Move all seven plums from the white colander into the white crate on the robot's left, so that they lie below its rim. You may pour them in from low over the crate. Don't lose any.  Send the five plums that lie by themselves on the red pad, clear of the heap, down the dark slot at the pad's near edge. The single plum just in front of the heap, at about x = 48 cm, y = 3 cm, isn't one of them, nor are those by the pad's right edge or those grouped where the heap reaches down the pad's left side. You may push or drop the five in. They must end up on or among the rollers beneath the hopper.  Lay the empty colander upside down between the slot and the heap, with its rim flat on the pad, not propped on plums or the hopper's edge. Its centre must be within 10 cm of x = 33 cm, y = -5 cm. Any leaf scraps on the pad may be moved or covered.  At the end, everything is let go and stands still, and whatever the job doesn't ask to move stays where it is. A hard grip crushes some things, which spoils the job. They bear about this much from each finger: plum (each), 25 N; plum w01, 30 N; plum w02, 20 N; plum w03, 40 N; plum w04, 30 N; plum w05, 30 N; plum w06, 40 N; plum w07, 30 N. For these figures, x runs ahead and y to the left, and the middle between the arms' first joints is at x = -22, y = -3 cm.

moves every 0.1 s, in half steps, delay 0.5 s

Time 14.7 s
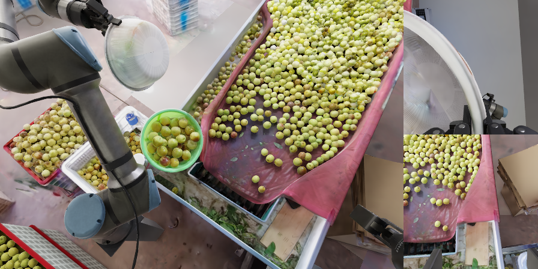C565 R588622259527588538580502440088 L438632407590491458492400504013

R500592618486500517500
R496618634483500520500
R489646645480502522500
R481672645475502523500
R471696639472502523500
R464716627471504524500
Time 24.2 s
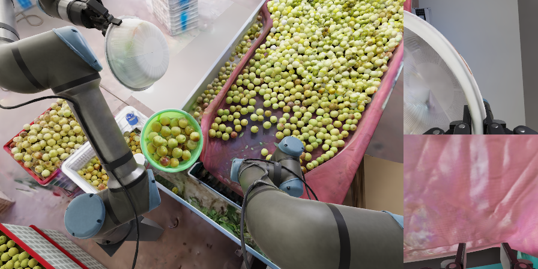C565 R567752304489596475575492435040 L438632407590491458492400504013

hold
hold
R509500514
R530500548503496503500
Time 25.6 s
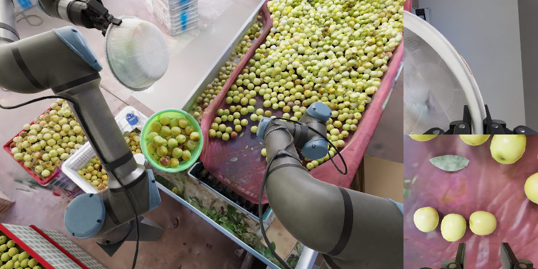C565 R591748336486597479582500442040 L438632407590491458492400504013

R505510506500502500490
R510516512500504500490
R515522518500504500490
R514522520500504500500
R513526518500504500500
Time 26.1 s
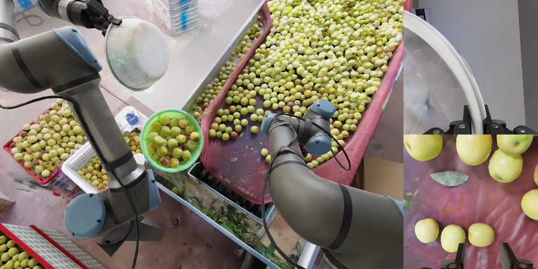C565 R592748337485597479581500442040 L438632407590491458492400504013

R512526514
R509530511
R506530508
R504532505
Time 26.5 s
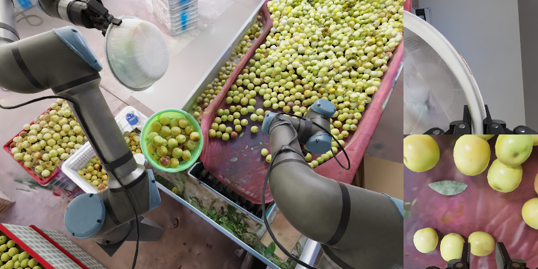C565 R594751339485597479580500440030 L438632407590491458492400504013

R503532503
R495524494
R487514485
R481506474500502500500
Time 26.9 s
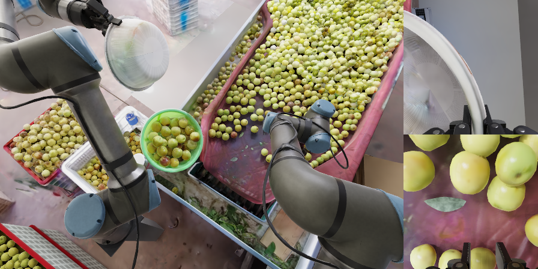C565 R596756341484597479579500439030 L438632407590491458492400504013

R481500477
R481500477500504500500
R479500478500506500500
R479500478500508500500
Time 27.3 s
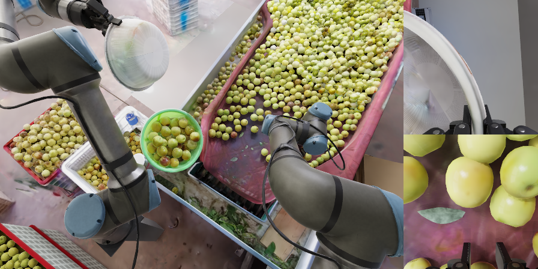C565 R595761340484596479579500439030 L438632407590491458492400504013

R481498477500506500500
R481498477500506500500
R479500478502506499500
R479500478502506499500
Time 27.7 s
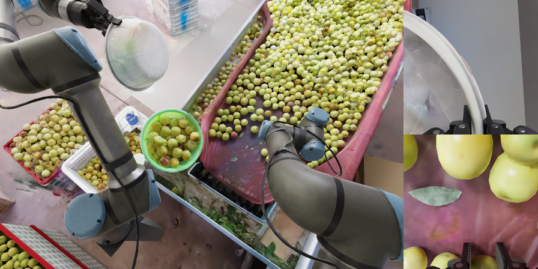C565 R592761336484596479578500437030 L438632407590491458492400504013

R479500478500506500500
R479498478501506502500
R478500480501506502500
R478498480502506499500
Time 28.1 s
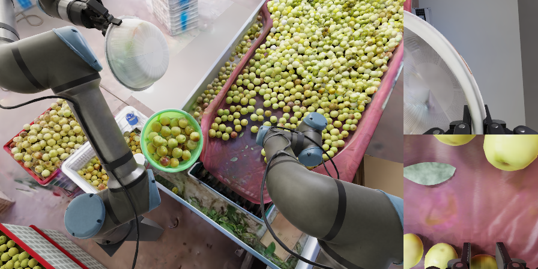C565 R588761331483596480575500434030 L438632407590491458492400504013

R479498478500506500500
R479498478500506500500
R479500478500506500500
R478500480500506500500
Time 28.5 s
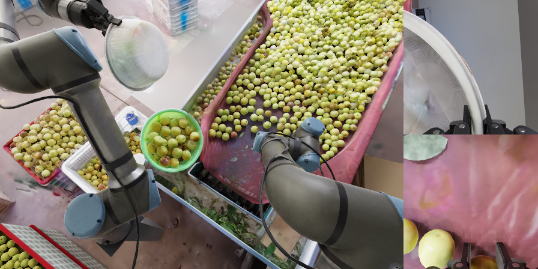C565 R584762327482596481573500431030 L438632407590491458492400504013

R476500478500506500500
R476498481500506500500
R476500481502506499500
R476498481502506499500
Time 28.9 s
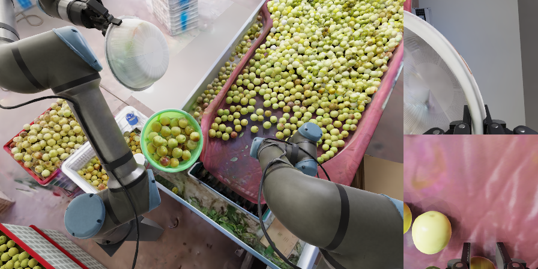C565 R581762323481596481571500429030 L438632407590491458492400504013

R478500480500506500500
R476498481500506500500
R476500481500506500500
R476500481500506500500
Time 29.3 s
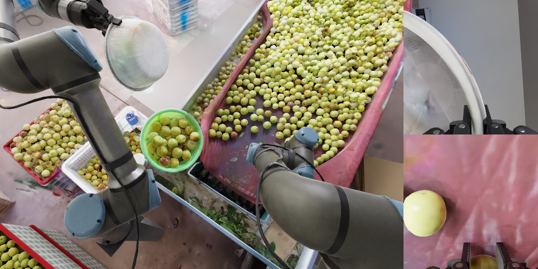C565 R576762319481596482567500426030 L438632407590491458492400504013

R476500481500506500500
R476500481501506502500
R473500481
R475500482500506500500
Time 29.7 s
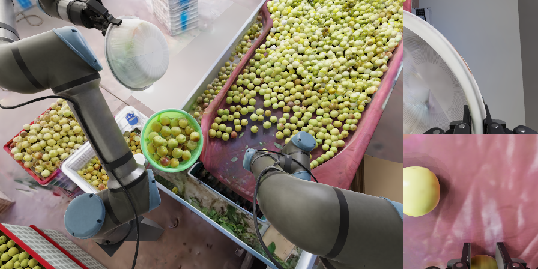C565 R572762315480597483565499424030 L438632407590491458492400504013

R475500482
R476498484502506499500
R475500482503506500500
R475498482500506500500
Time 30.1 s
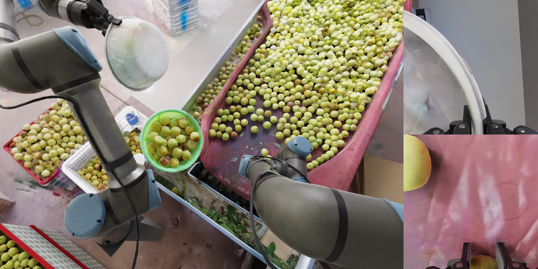C565 R568763311479596484562500421030 L438632407590491458492400504013

R475500482500506500500
R474498485
R473500484500506500500
R473500484500506500500
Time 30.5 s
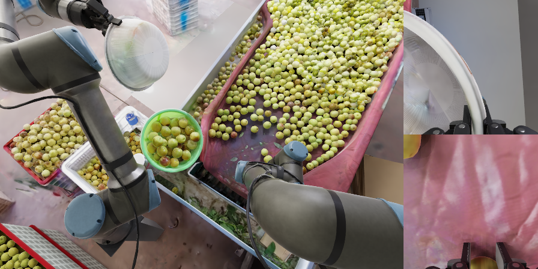C565 R563763308479597485559500419030 L438632407590491458492400504013

R473500484500506500500
R473500484503504500500
R473500484500504500500
R485488492500502500510
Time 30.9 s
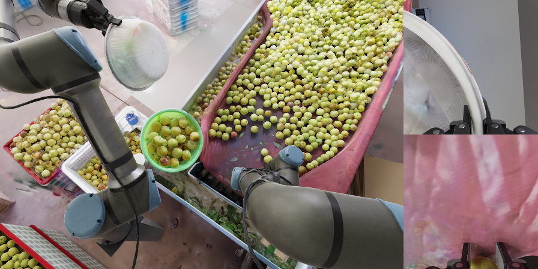C565 R559763304479597485557500418030 L438632407590491458492400504013

R497476503500500500510
R519462526500498500510
R533454545500496500500
R542448559
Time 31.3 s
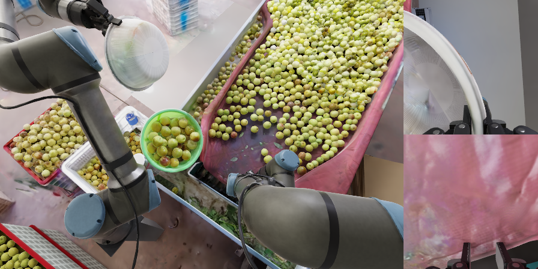C565 R554763301478597486554500416030 L438632407590491458492400504013

R541448557503496500500
R538454552
R534458547502496499500
R522476529
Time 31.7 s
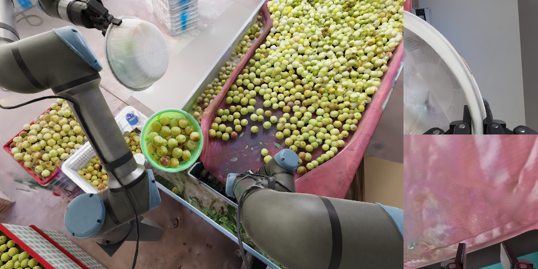C565 R556758304478596485554499416040 L438632407590491458492400504013

R509488514
hold
hold
hold
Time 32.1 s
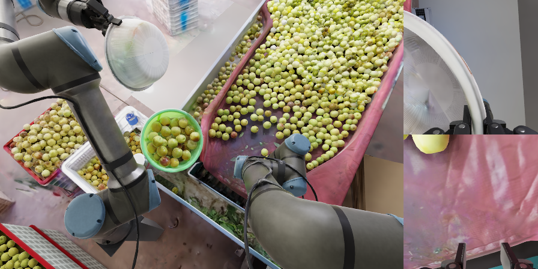C565 R563750313478596485556500417040 L438632407590491458492400504013

R509498514
R530500548500496500500
R558502590500492500500
R578504615500490500500
R585502614500490500500
R580502595500492500500
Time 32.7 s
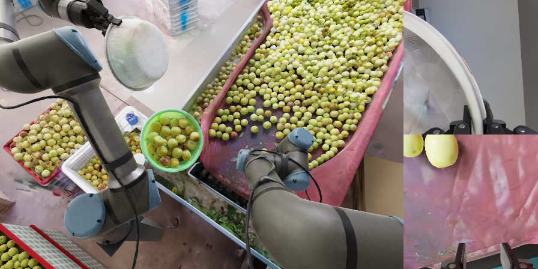C565 R564748315479597485557500418040 L438632407590491458492400504013

R557502562498494501500
R528504526
R507504505
hold
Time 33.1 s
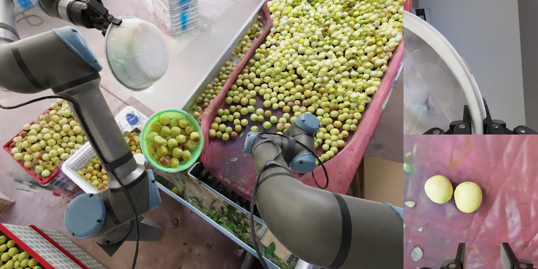C565 R576748333480597485561500421040 L438632407590491458492400504013

hold
hold
hold
hold
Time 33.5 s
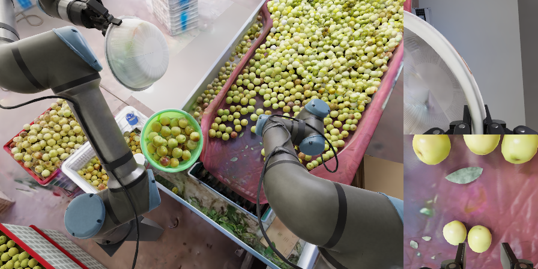C565 R583748341480596483563500422040 L438632407590491458492400504013

hold
R508508504500514500492
R515516506500526500492
R521524509500536500492
R519522510502534499500
R515526508502524499500
R511528504500512500500
R507532502
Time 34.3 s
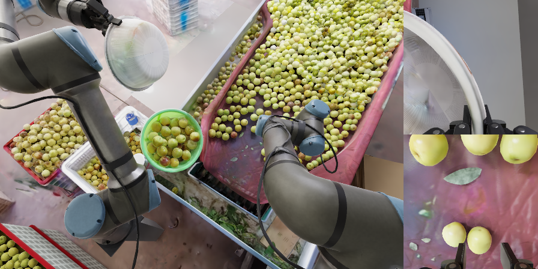C565 R584750341478596485557500418033 L438632407590491458492400504013

R507530505
R500526503
R493524498
R481514493
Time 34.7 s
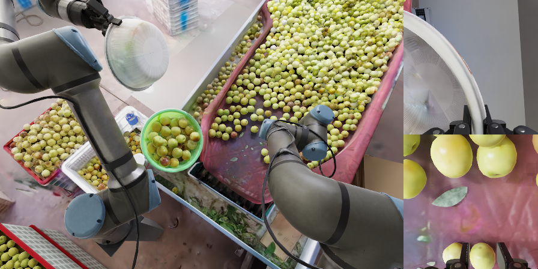C565 R587755342477597489543500410032 L438632407590491458492400504013

R473508489
R470500486
R471496490
R470498489
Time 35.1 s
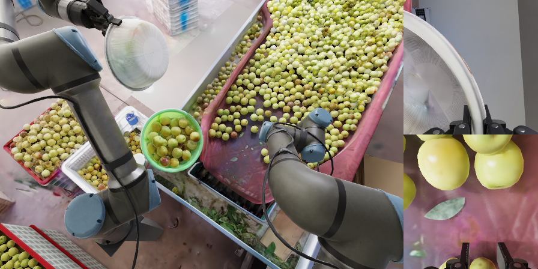C565 R587760343476596489543500410032 L438632407590491458492400504013

R471498490
R471498488
R471498490
R470498489
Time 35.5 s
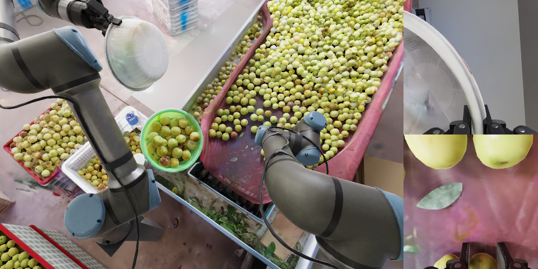C565 R583761340476596488543499410032 L438632407590491458492400504013

R470498489
R470496489
R471496490
R471496490
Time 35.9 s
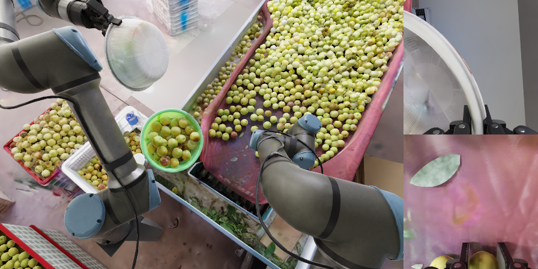C565 R577762337476596488543500410032 L438632407590491458492400504013

R470498489
R470496489
R470496489
R471496490
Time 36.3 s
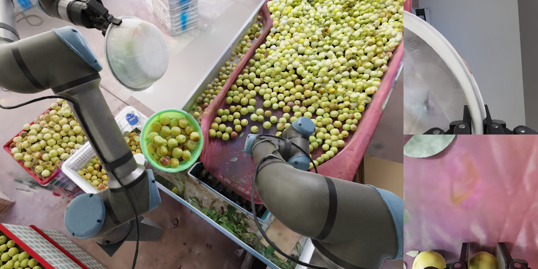C565 R572762335476596488543499410032 L438632407590491458492400504013

R470498489
R470498489
R470496489
R471496490
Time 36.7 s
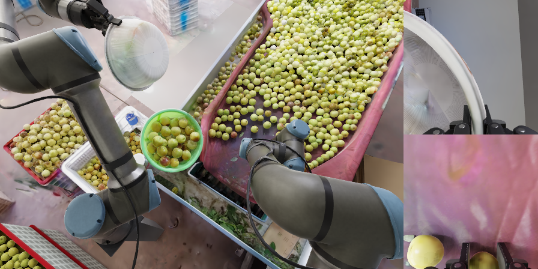C565 R567763332476596488543499410032 L438632407590491458492400504013

R471496490
R470498489
R470496489
R470496489
